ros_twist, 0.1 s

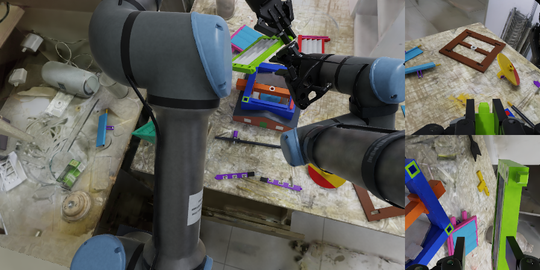R 565 -9 282, 48 65 -59, 33 49 80, 36. L 658 -28 288, -51 -69 -51, -82 57 6, 17. Camera 91 7 885, 36 21 -91, 23 -96 -13

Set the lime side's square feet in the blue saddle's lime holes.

right_twist: {linear: {x: 0.000, y: 0.000, z: 0.000}, angular: {x: 0.00, y: 0.00, z: 0.00}}
right_gripper: {position: 0.036}
left_twist: {linear: {x: 0.000, y: 0.000, z: 0.000}, angular: {x: -0.04, y: -0.01, z: 0.00}}
left_gripper: {position: 0.000}
